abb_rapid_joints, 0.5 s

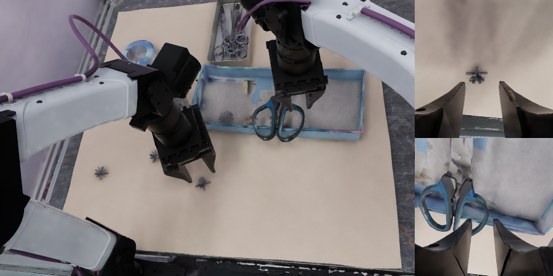R joints 47 140 132 -68 7 31, 343 65 77, 24 10 -97, 27 -96 -4, 28. L joints -14 82 45 -45 -1 -44, 206 226 38, 10 -2 -99, 49 -87 7, 39. Camera -82 -29 703, 45 32 -84, 24 -94 -23
T_ROB_R: MoveAbsJ [46.9,139.8,132.5,-67.9,7.0,31.4], vmax, fine, tool0;
T_ROB_R: g_MoveTo 28.4;
T_ROB_L: MoveAbsJ [-14.5,82.1,44.8,-44.6,-0.7,-44.1], vmax, fine, tool0;
T_ROB_L: g_MoveTo 38.9;

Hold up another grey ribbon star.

T_ROB_R: MoveAbsJ [46.9,139.6,131.9,-67.8,6.9,31.3], vmax, fine, tool0;
T_ROB_R: g_MoveTo 28.5;
T_ROB_L: MoveAbsJ [-14.5,82.2,45.2,-44.4,-0.4,-43.6], vmax, fine, tool0;
T_ROB_L: g_MoveTo 40.2;
